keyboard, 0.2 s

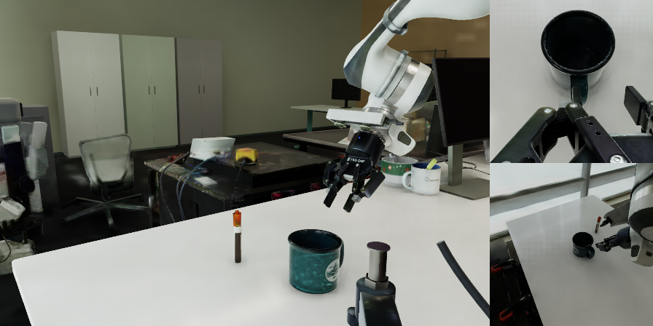R 200 268 822, -49 76 -42, -64 1 77, 48. Camera 408, 0 21 98, 100 0 0

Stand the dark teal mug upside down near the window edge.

> d6 f2 s2
